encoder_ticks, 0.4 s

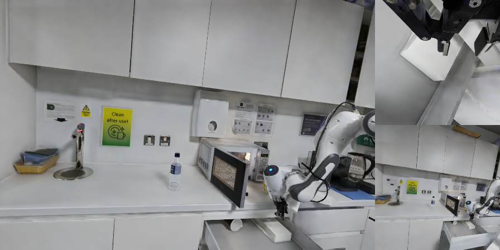R joints 2 3 9 -148 -50 133 36, 413 -25 -36, 2 -57 -82, 26 -79 56, 41. Camera -115 962 509, 86 -50 -11, -49 -87 11
2076,2087,2146,369,1479,3562,2462,41

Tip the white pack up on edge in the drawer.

2077,2213,2098,383,1034,3658,2900,4
